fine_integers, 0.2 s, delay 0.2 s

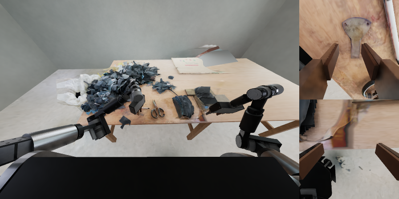R 479 -478 102, 24 1 -97, -2 -100 -2, 74. L 533 92 38, 0 0 -100, 88 -48 0, 32. Base. Camera 135 1 656, 67 0 -75, 0 -100 0
47857,-47820,10188,-31021,277,-3801,7400,53261,9248,3828,27032,15957,-77,3173,0,0,0

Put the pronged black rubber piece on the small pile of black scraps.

47855,-47828,10214,-31023,278,-3801,7400,50546,18578,3103,27517,15078,-65,3201,1,-1,-17
